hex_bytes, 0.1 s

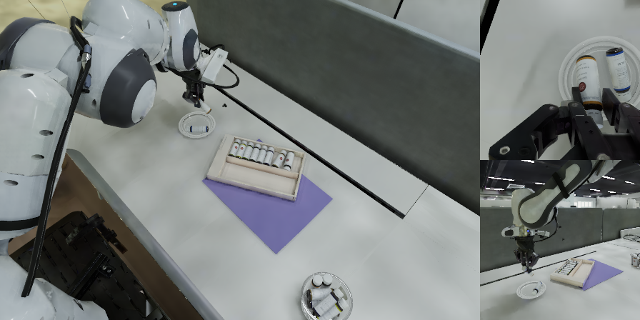R -141 729 821, 8 99 7, -33 9 -94, 23. Camera 833, 0 79 61, 100 0 0

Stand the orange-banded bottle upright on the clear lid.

8157F07DC80071E849FF3
